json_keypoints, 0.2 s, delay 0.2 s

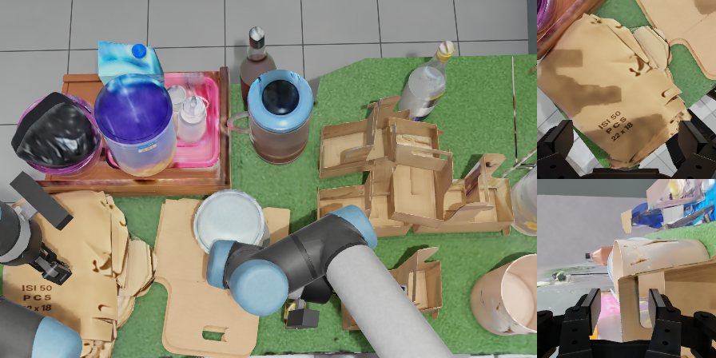R 265 -245 235, -15 -96 -24, 4 24 -97, 40. L 333 307 316, 3 -1 -100, -68 -73 -2, 85. Camera 154 -42 1351, 27 -1 -96, -2 -100 0
{"right": {"points": [283.4, -129.9, 263.7, 264.2, -252.1, 264.3, 266.4, -238.0, 206.0]}, "left": {"points": [329.6, 307.4, 435.5, 297.3, 268.4, 314.8, 369.1, 344.9, 316.4]}}

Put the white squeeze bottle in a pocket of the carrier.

{"right": {"points": [326.0, -98.4, 351.8, 286.9, -221.6, 350.5, 301.9, -187.9, 261.8]}, "left": {"points": [329.6, 307.4, 435.5, 297.2, 268.4, 314.7, 369.1, 344.9, 316.4]}}
